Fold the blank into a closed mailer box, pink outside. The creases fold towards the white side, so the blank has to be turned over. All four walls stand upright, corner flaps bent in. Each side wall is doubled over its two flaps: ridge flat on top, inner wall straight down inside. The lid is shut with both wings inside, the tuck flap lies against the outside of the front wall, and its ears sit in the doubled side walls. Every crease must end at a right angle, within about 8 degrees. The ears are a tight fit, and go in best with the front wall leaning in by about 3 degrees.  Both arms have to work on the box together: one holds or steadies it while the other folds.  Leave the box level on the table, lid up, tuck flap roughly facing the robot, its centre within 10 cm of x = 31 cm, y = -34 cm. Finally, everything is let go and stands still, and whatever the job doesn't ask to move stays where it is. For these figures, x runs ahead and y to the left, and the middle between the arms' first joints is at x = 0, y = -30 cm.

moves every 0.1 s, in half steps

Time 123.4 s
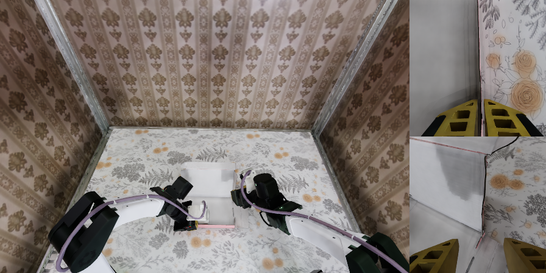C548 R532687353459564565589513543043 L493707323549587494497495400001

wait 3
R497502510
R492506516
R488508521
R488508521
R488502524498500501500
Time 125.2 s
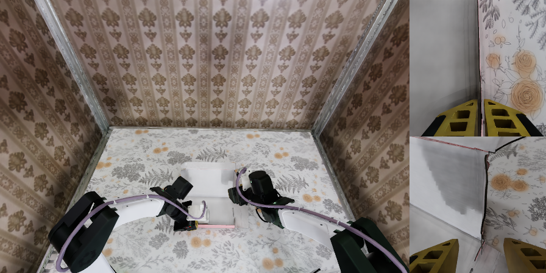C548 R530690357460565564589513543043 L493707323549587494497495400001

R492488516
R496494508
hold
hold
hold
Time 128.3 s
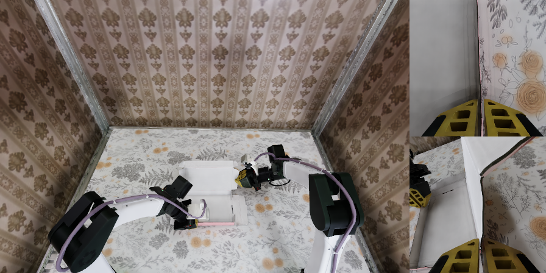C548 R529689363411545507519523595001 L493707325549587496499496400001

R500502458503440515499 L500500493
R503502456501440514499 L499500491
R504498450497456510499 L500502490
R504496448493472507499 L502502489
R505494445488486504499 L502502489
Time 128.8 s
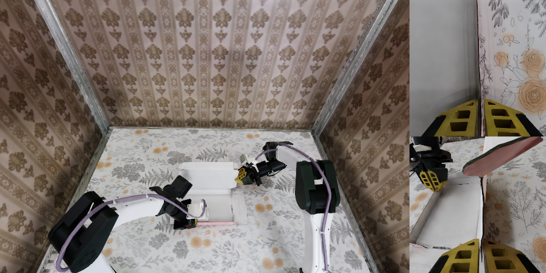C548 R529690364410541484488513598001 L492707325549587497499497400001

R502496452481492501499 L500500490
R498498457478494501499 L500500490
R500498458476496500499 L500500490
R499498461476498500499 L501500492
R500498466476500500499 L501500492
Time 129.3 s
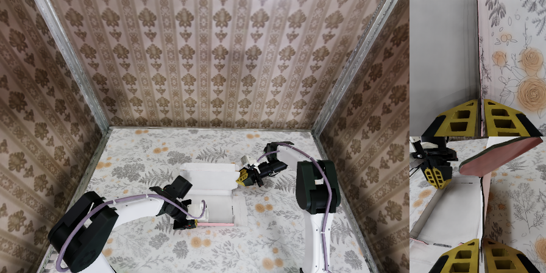C548 R530689362410541482485510598001 L492707325549587496497498400001

R497500468474500499499 L501500492
R498500470476500500499 L501500492494498499499
R496500471477500499499 L503500493494496499499
R496500474480500500499 L501500494494496499499
R495502479482500498499 L501500494494494499499
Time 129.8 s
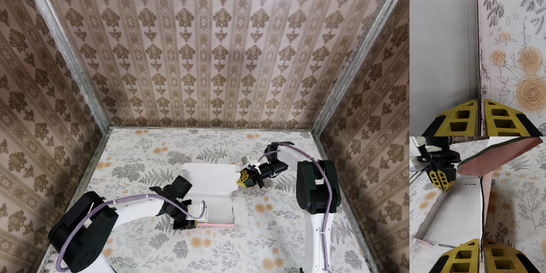C548 R531689360410539480485515598001 L492707325549587496495498400001

R496502484487500499499 L501500494494494499499
R496502491492500499499 L501500494494494499499
R495504496 L501500494494494499499
R496502501 L501500494494494499499
R496502501 L501500494494494499499
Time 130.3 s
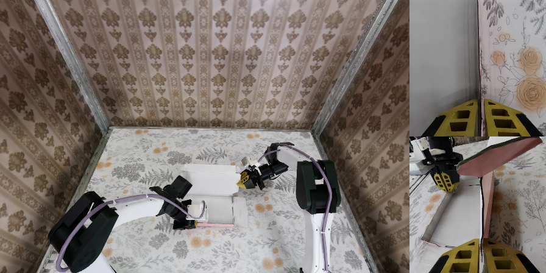C548 R531689359410538479485520597001 L492707325549587496495498400001

R498502501 L501500494494494499499
R502502503 L501500494494494499499
R502502503499500498527 L501500494494494499499
R501502504499500498527 L501500494494494499499
R501502509504500499519 L501500494494494499499
R507500520513502501500 L501500494494494499499
R510498525518502502500 L501500494494494499499
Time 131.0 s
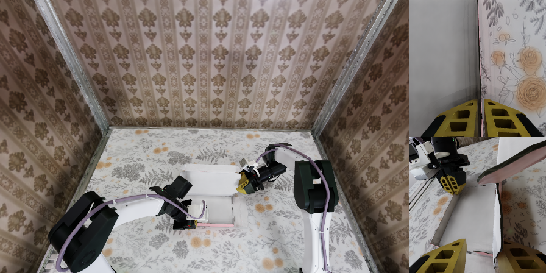C548 R529689356411537474484528595027 L492707325549587496495498400001

R511500526518502502500 L501500494494494499499
R510500525518502502500 L501500494494494499499
R508500524518502502500 L501500494494494499499
R506500523517502500500 L501500494494494499499
R505498521516500501500 L501500494494494499499
R503496515511500502500 L501500494494494499499
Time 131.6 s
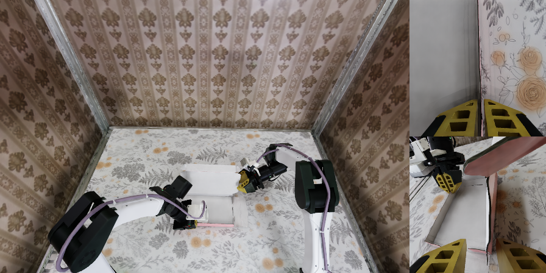C548 R530690358410538477485524596027 L492707325549587496495498400001

R501496509508500501500 L501500494494494499499
R500496507507500500500 L501500494494494499499
R500496503 L501500494494494499499
R500496500 L501500494494494499499
R500494500 L501500494494494499499
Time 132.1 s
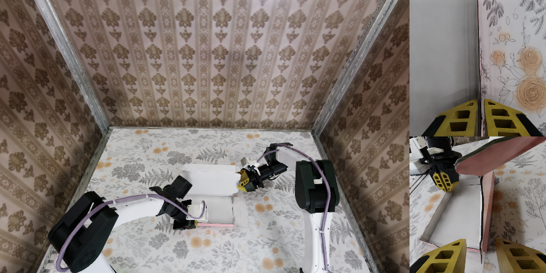C548 R530690359410538478485521597027 L492707325549587496495498400001

R499494498 L501500494494494499499
R500494497 L501500494494494499499
R500494497 L501500494494494499499
R499494498 L501500494494494499499
R499496498 L501500494494494499499
R499494498 L501500494494494499499
R500496497 L501500494494494499499
R499496498 L501500494494494499499
R500496497 L501500494494494499499
L501500494494494499499
L501500494494494499499
L501500494494494499499
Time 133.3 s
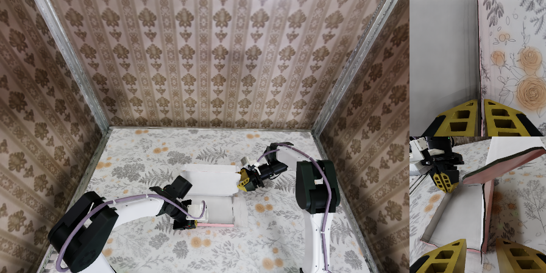C548 R530689359410539478485520597027 L492707325549587496495498400001

L501500494494494499499
R500504497 L501500494494494499499
R500504497 L501500494494494499499
R527492503 L501500494494494499499
R554480510 L501500494494494499499
R558476512 L501500494494494499499
R551488503484510499500 L501500494494494499499
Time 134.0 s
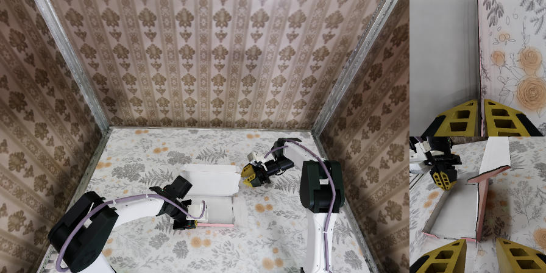C548 R537685362410540483488515598027 L492707325549587496495498400001

R534516478468518496500 L501500494494494499499
R525528467457526494500 L501500494494494499499
R525522470459532490500 L501500494494494499499
R528508487467536489500 L501500494494494499499
R529506496472538488500 L501500494494494499499
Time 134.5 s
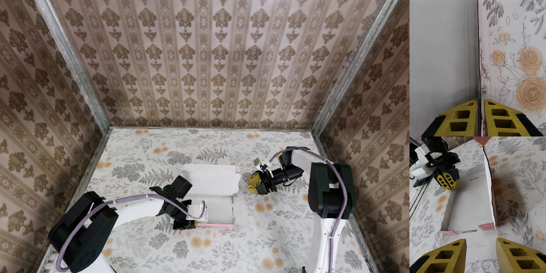C548 R542688355409540488504538592027 L492707325549587496495498400001

R528514497469540488500 L501500494494494499499
R525522494467540489500 L501500494494494499499
R524524492466540487500 L501500494494494499499
R524524495469540488500 L501500494494494499499
R521522495469540488500 L501500494494494499499
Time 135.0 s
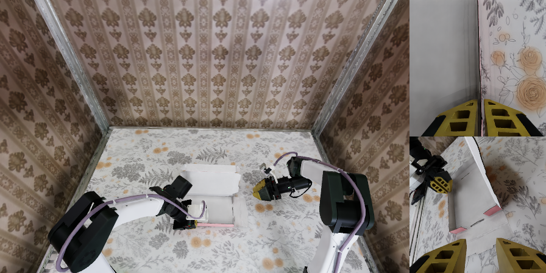C548 R546690350411545498526554580027 L492707325549587496495498400001

R520524493471540487500 L501500494494494499499
R517524493471540487500 L501500494494494499499
R515526494471542487500 L501500494494494499499
R512526496472542488500 L501500494494494499499
R509526496472542488500 L501500494494494499499
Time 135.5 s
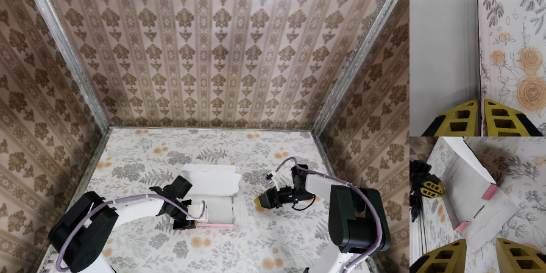C548 R548695344416554509549566557027 L492707325549587496495498400001

R506524498472542488500 L501500494494494499499
R500522497472542488500 L501500494494494499499
R496522498472542488500 L501500494494494499499
R490522497472542488500 L501498494494494499499
R489522498471542487500 L501494494490494500499
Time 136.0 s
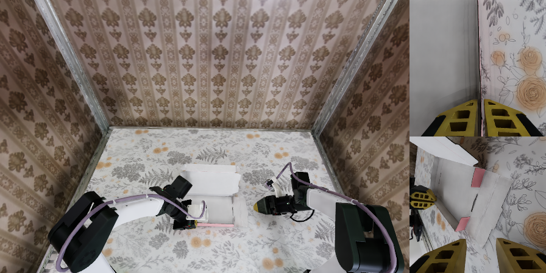C548 R548699338424563516565571528027 L492707325549587496495498400001

R487520499471542487500 L502490496486494501499
R486518501473542487500 L500480497478494501499
R486520501473542487500 L503474498473496500499
R491516509483534490500 L504476495473496497499
R498518518493524493500 L506472495472496495499
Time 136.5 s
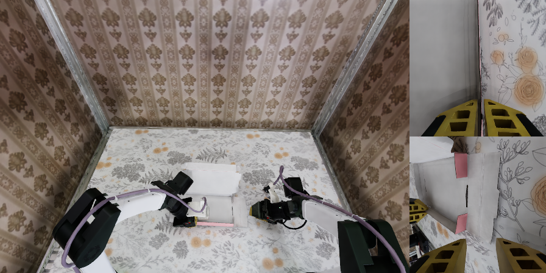C548 R545702333432571518573569500027 L492706325547588490495492400001

R502520523499514496500 L506472495472494495499
R499522523503508498500 L506470495470494497499
R498524521506504498500 L508470494471494494499
R496528518 L508470494471492494499
R496532515 L508470494471492494499
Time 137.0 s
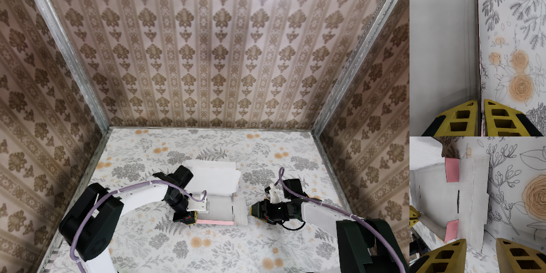C548 R545704334434572521573568496027 L492703326546587481495482402001

R494528516 L508472494474492494499
R497522517 L508478494478492496499
R497516517 L507482493482492496499
R496514515 L507484493484492494499
R498516514 L507484493485492496499
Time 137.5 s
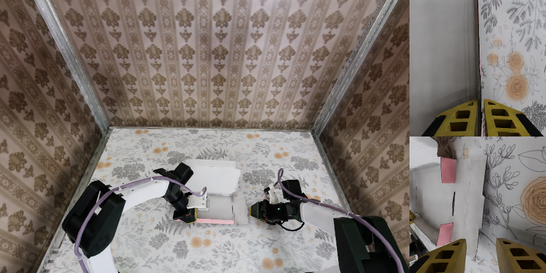C548 R545705335434572521573568496027 L492701327546586477495477403001

R497516512 L507484493485494496499
R498512511 L508486494488494497499
R499506508 L508490494492494496499
R500502507 L506494495495496496499
L504496499
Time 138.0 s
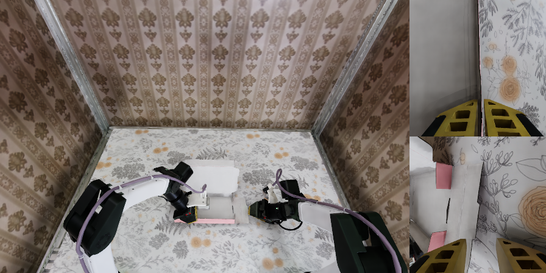C548 R545707336434572522573568497027 L492700326548584474498471404001

L503496500
L504498502
hold
L502498503
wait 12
R492500499
R482500498
R474500499
R474498504
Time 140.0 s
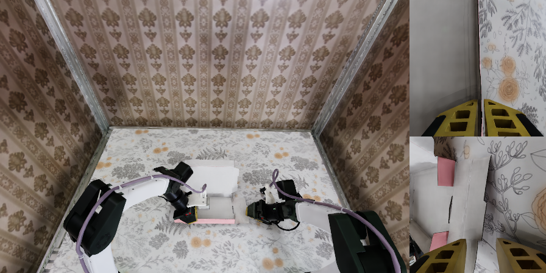C548 R542707335434572520573568497027 L492700325548584473498471404001

R476498508
R475500510
R483490510
R491482509
R494472509
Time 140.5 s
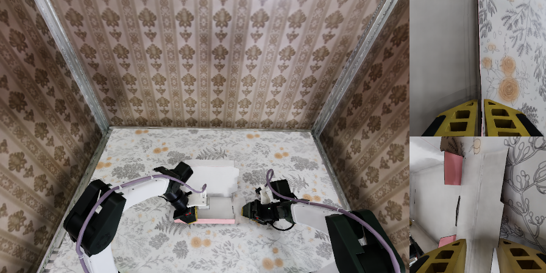C548 R538707335434573519574568496027 L492700325548584473498471404001

R490462510
R485468511507502500500
R481476511506500501500
R479484512
R480488517507500503500
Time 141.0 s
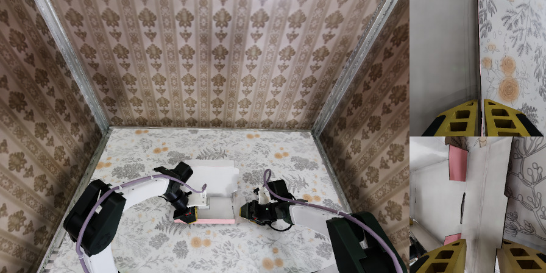C548 R536706334435574518574567495027 L492700325548584473498471404001

R485488521508502501500
R486492522510502503500
R485494523511502502500
R482498523511502502500
R482500520510502500500
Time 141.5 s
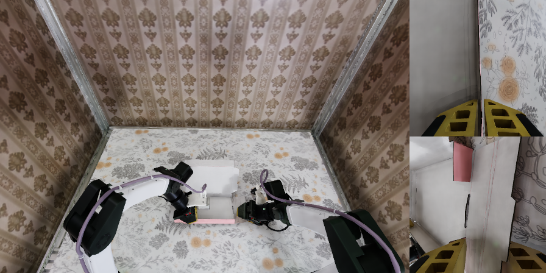C548 R533707334435573519574567495027 L492700325548584473498471404001

R487500519508502501500
R493498517508502501500
R496496515508502501500
R496494515508502501500
R498494514508502501500
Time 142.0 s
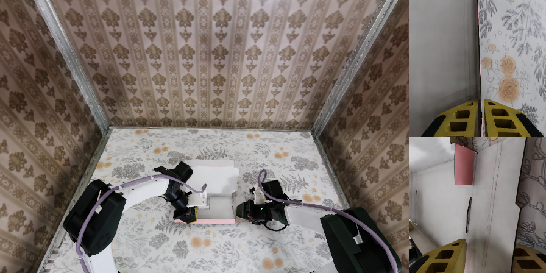C548 R532708335435573519574567495027 L492700325548584473498471404001

R497494512507500500500
R497496510507500500500
R499498506
R501498504
hold
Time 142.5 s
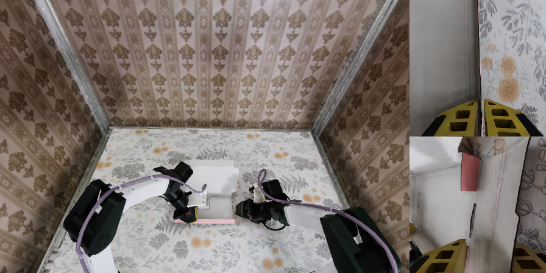C548 R531707337435572522574568497027 L492700325548584473498471404001

hold
hold
R499500498 L500506497507500500499
R496498498 L501514494514500499499
R494496499 L499522491520500500499
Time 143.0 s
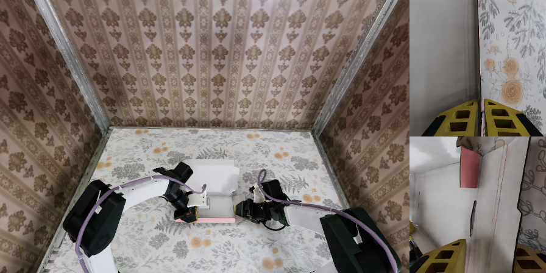C548 R531707337435573522574567497027 L493701326549584476497474404001

R492496499 L493526487523500501499
R488494501503504493500 L495528489527500503499
R487494502508508487500 L494530495527498503499
R485492503513510481500 L495532496528498505499
R487486507517512483500 L497530500527498503499
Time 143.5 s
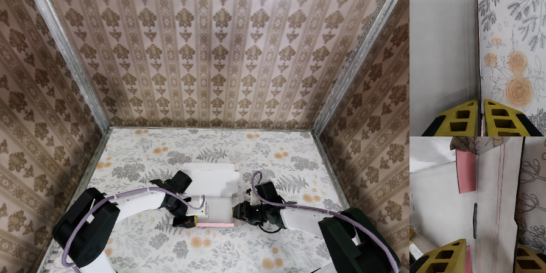C548 R530709335442578524580560496027 L492705324549586487496487401001

R488480511516510488500 L500524500521498502499
R488476514518510484500 L501516502514496499499
R493480515520512476500 L500510503510496500499
R492480513523512471500 L497508502507498503499
R495478514523514466500 L496506501506498501499
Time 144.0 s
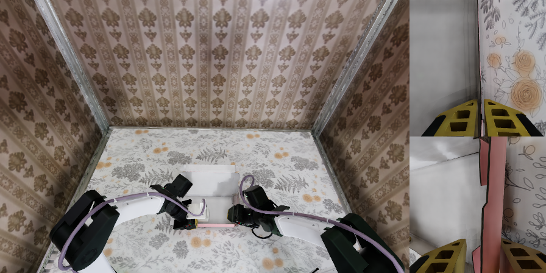C548 R527709334454582533587549499027 L493707324550586492497493400001

R500476517523516466500 L496506501506498501499
R500474520521516465500 L497506500
R501470522517514476500 L497504500
R502470523512512486500 L496502501
R501472522508508494500 L493504500
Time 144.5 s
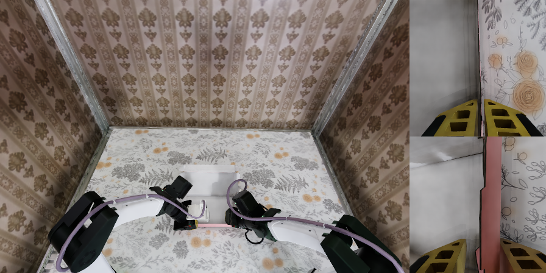C548 R527709335469585542594534499027 L493707324550586495497495400001

R500472520506506498500 L494504499
R499476516506504498500 L496502498
R498476514503504498500 L496502498
R498480511 L496502498
R497484507 L496502498
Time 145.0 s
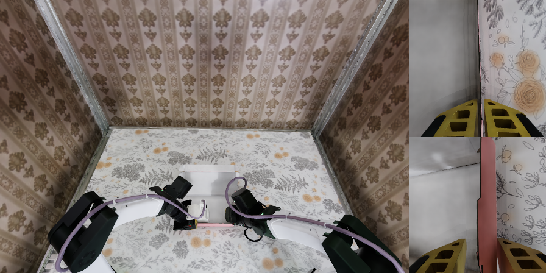C548 R527707336472586544595532497027 L492707324550587495498496400001

R498488504 L496502495
R497490502 L496502495
R497494502 L496502495
R497496502 L498502497
R497498502 L498502497
R496498501 L498502497
R496498501 L498502497
L498502497
L498502497
L498502497
hold
R498488504500500497506
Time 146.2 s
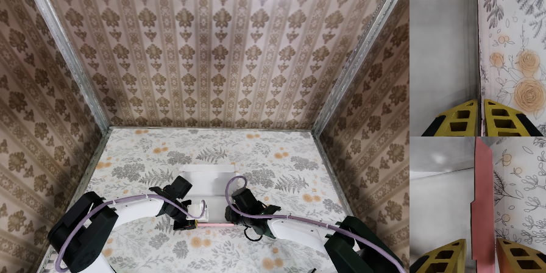C548 R527706337472585544595532497027 L492707324550587495498496400001

R498476504501500494506
R501466504500500490500
R507466503499500486500
R509482496497502485500
R515502489495502486500
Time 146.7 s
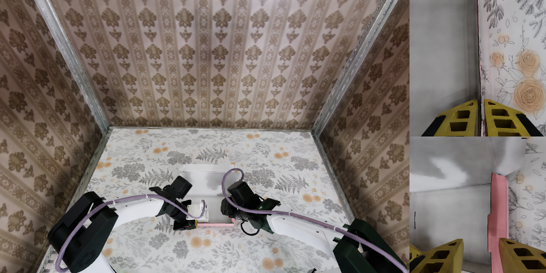C548 R523697340472583547595532499033 L492707324550587495498496400001

R511520485492502489500
R505524486491502491500
R497522490494504495500
R494522492494504495500
R500526493494504495500
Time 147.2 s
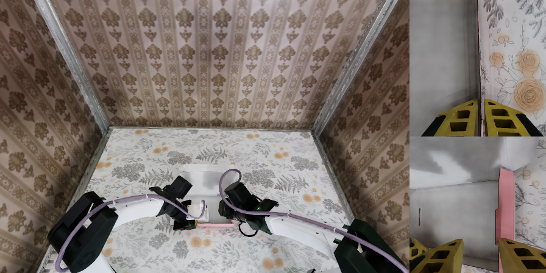C548 R520696338471583547594533500033 L492707324550587495498496400001

R503534498494504492500
R508542497494504492500
R506546498494502492500
R506540501495502494500
R507534500498502494500
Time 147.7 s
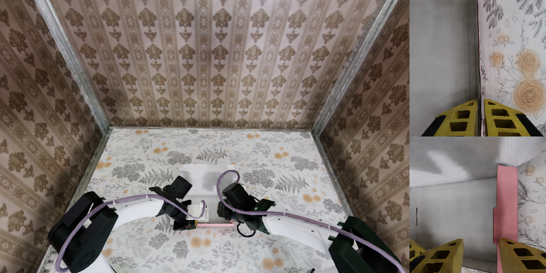C548 R520698338472584546595532499033 L492707324550587495498496400001

R507532500498502494500
R509530499498502494500
R510532497495502494500
R510532497495504494500
R512530496495502494500
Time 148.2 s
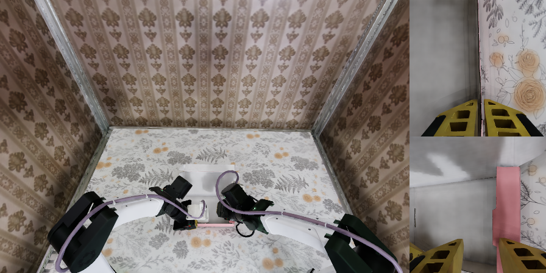C548 R519700338472585545595532498033 L492707324550587495497496400001

R512522496496502495500
R511514495
R509512496
R509510496
R506508495
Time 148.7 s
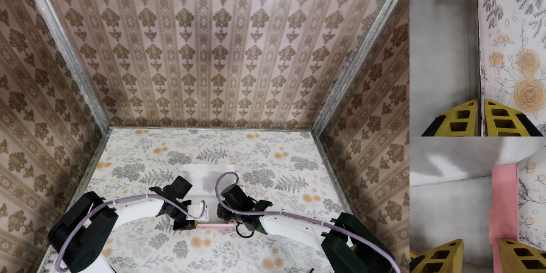C548 R520702338473585545595531498033 L492707324550587495497496400001

R505506496
R503502498
hold
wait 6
R507488500501500487493
R513474501500500476492
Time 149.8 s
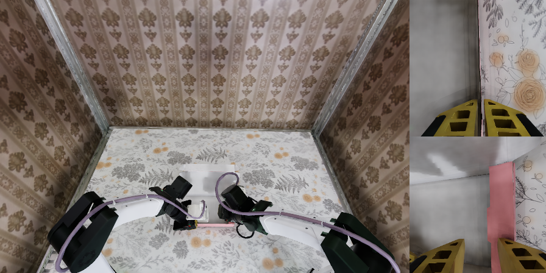C548 R521702338476586545596528497028 L492707324550587495497496400001

R522474504499500468495
R523476508501498467500
R526488506501498470500
R520494500500496476500
R516492501502496479500
